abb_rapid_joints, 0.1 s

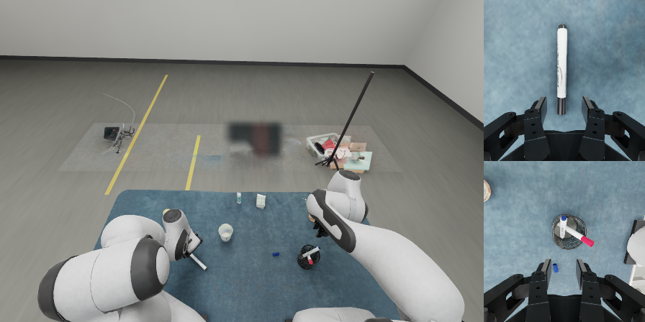R joints 4 -27 -11 -149 -2 114 36, 349 -287 264, -14 6 -99, -99 -8 13, 32. L joints -23 -11 37 -172 13 161 81, 299 290 69, -3 -5 -100, -82 57 0, 44. Camera -81 51 1124, 69 1 -72, 5 -100 3
T_ROB_R: MoveAbsJ [3.8,-27.0,-11.3,-148.6,-2.4,113.6,36.4], vmax, fine, tool0;
T_ROB_R: g_MoveTo 32.3;
T_ROB_L: MoveAbsJ [-23.3,-10.8,37.3,-172.0,13.0,160.8,81.2], vmax, fine, tool0;
T_ROB_L: g_MoveTo 44.2;

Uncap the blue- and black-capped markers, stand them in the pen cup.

T_ROB_R: g_MoveTo 32.2;
T_ROB_L: MoveAbsJ [-24.2,-7.9,38.1,-170.7,12.1,162.8,82.6], vmax, fine, tool0;
